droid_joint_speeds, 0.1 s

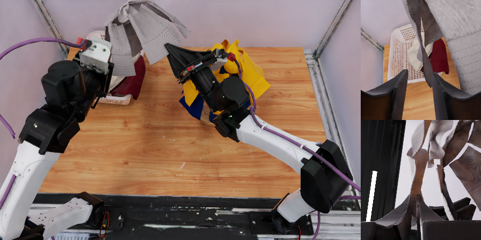R joints 45 89 67 48 6 101, 335 45 455, 71 55 43, 17 46 -87, 7. L joints -26 59 81 -34 -19 16, 309 232 405, 97 -10 -21, -17 -93 -33, 33. Camera -161 -6 962, 50 3 -87, 3 -100 -2

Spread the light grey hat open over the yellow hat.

[0.00, 0.00, 0.01, 0.00, 0.00, 0.00, 1.00, 0.03, 0.05, -0.01, 0.07, 0.05, 0.04, 0.60]
